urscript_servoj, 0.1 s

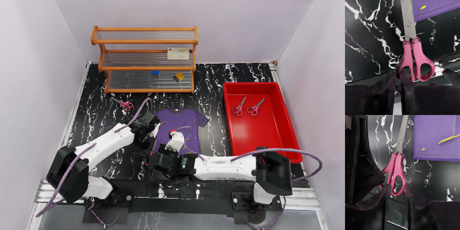R joints 80 99 65 -20 35 78, 147 107 99, 65 37 -66, 1 -88 -48, 21. L joints -36 81 54 -58 3 -19, 157 164 76, 5 -10 -99, -31 -95 9, 6. Camera -142 32 947, 51 2 -86, 2 -100 -1
servoj([1.4015, 1.7207, 1.1288, -0.3405, 0.6145, 1.3646]) # right
rq_move(194) # right
servoj([-0.6328, 1.4061, 0.9380, -1.0199, 0.0578, -0.3248]) # left
rq_move(236) # left

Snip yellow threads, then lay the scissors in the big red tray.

servoj([1.4002, 1.7238, 1.1351, -0.3454, 0.6316, 1.3580]) # right
servoj([-0.6336, 1.4112, 0.9533, -1.0173, 0.0699, -0.3225]) # left
rq_move(255) # left
